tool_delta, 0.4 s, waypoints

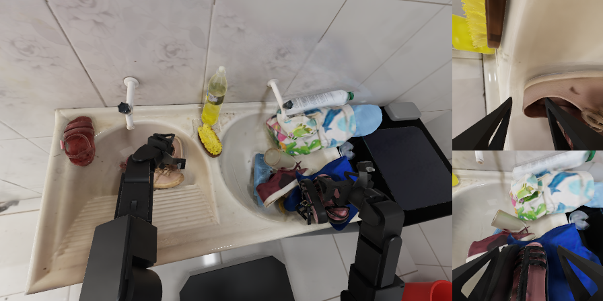R 446 547 200, -14 64 76, 98 -3 20, 99. L -82 664 338, 40 50 77, -8 85 -52, 54. Camera 638, 16 89 43, 98 -18 0

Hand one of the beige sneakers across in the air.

R499498501 L501500500500501500446
